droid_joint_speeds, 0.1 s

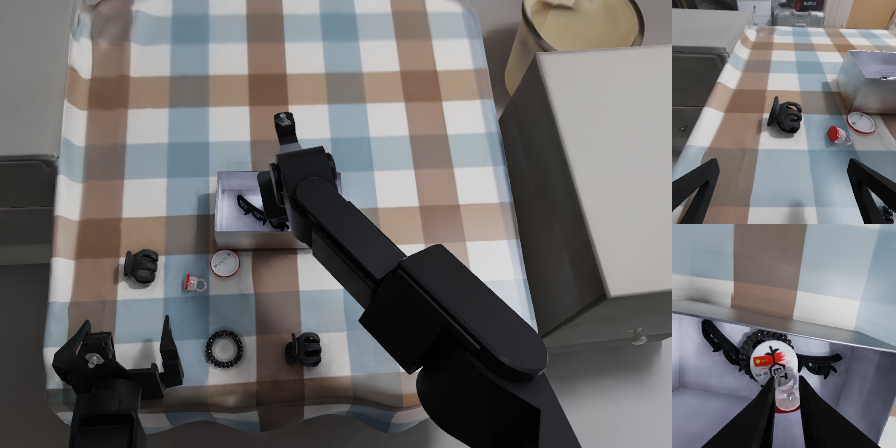R joints -64 -4 68 -36 -59 -27 68, 625 -10 55, 22 3 -97, 17 -99 1, 18. L joints -3 -4 0 104 5 1 -31, 450 219 66, 94 -1 -35, 0 -100 3, 99. Camera 224 24 916, 39 -10 -92, -8 -99 7

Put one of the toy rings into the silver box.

[0.00, -0.01, 0.00, 0.02, 0.00, 0.02, 0.00, 1.00, 0.00, 0.00, 0.00, 0.00, 0.00, 0.00, 0.00, 0.01]
